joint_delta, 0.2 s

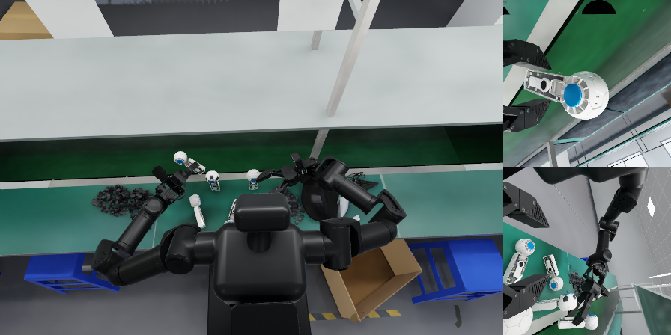R joints -28 -60 45 -117 -56 16 63, 295 -17 229, -32 92 -23, 93 27 -23, 81. L joints 28 63 7 -117 119 11 20, 475 310 101, 74 -34 -58, 28 -63 73, 52. Camera -144 21 1290, 46 -1 -89, -2 -100 -1

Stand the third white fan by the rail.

R500500500500500500500501 L657473553396284429518459
